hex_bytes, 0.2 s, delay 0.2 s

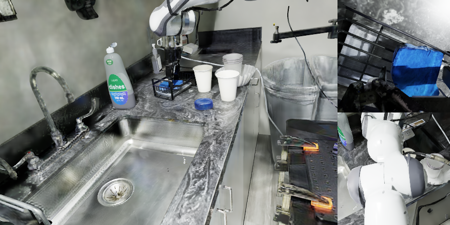R -34 382 991, -10 99 -10, -27 -13 -95, 81. Camera 428, -7 47 88, 99 15 0

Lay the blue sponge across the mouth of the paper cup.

80B806800800800800AC9
